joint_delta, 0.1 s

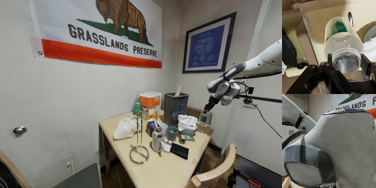R joints -12 5 -31 -129 20 145 -50, 445 -385 204, 27 -4 -96, 15 99 0, 53. Camera 259 574 533, 77 -60 -21, -62 -79 1

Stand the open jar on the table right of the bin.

R475608506625560447456487
